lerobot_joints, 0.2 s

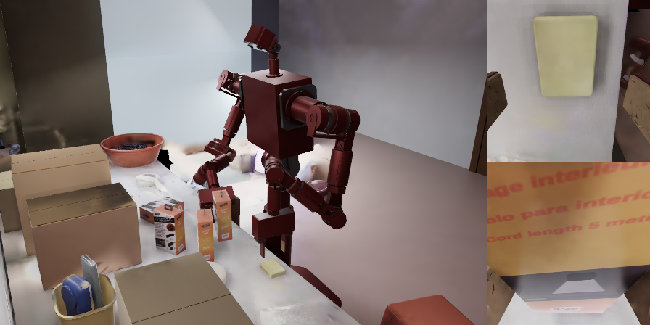R joints 121 -92 -133 -72 66 45 -56, 332 119 94, 20 89 -42, 97 -23 -3, 52. L joints 73 84 -69 -122 -12 129 63, 257 401 82, 0 0 -100, -100 1 0, 74. Base. Head 0 60. Camera 926 1548 889, -41 -85 -34, -90 44 0
{"right_j1.pos": 121.5, "right_j2.pos": -91.7, "right_j3.pos": -132.9, "right_j4.pos": -72.1, "right_j5.pos": 66.2, "right_j6.pos": 44.6, "right_j7.pos": -56.0, "right_grip.pos": 71, "left_j1.pos": 73.4, "left_j2.pos": 84.3, "left_j3.pos": -68.8, "left_j4.pos": -121.5, "left_j5.pos": -11.6, "left_j6.pos": 129.3, "left_j7.pos": 63.0, "left_grip.pos": 100, "forward.pos": 0.0, "left.pos": 0.0, "turn_left.pos": 0.0, "pan.pos": 0.0, "tilt.pos": 59.9}

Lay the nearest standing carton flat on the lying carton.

{"right_j1.pos": 119.8, "right_j2.pos": -90.2, "right_j3.pos": -132.0, "right_j4.pos": -74.7, "right_j5.pos": 66.5, "right_j6.pos": 45.0, "right_j7.pos": -54.7, "right_grip.pos": 55, "left_j1.pos": 73.4, "left_j2.pos": 84.3, "left_j3.pos": -68.8, "left_j4.pos": -121.5, "left_j5.pos": -11.6, "left_j6.pos": 129.3, "left_j7.pos": 63.0, "left_grip.pos": 100, "forward.pos": -0.1, "left.pos": 0.1, "turn_left.pos": 0.0, "pan.pos": 0.0, "tilt.pos": 59.8}
